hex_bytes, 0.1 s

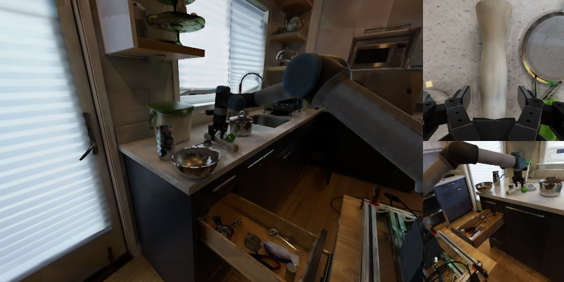R 37 330 976, -9 99 11, 79 0 61, 60. Camera 367, 0 34 94, 100 -1 0

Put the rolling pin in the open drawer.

7FE80081E8008008004D0
